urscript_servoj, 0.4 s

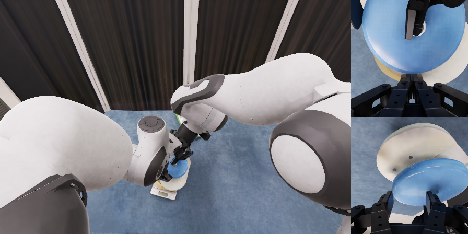R joints 18 20 5 -124 46 125 6, 436 61 127, -34 53 -78, -87 -49 5, 43. L joints 32 -2 -55 -158 -4 157 -15, 365 103 99, 1 0 -100, -76 -66 -1, 1. Camera 31 38 828, 66 0 -75, -1 -100 -2
servoj([0.3080, 0.3444, 0.0922, -2.1584, 0.8071, 2.1807, 0.0989]) # right
rq_move(125) # right
servoj([0.5569, -0.0421, -0.9518, -2.7581, -0.0639, 2.7411, -0.2696]) # left
rq_move(251) # left

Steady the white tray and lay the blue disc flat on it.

servoj([0.3106, 0.3522, 0.0852, -2.1536, 0.8075, 2.1796, 0.0944]) # right
rq_move(245) # right
servoj([0.5643, -0.0149, -0.9548, -2.7675, -0.0348, 2.7552, -0.3017]) # left
rq_move(254) # left
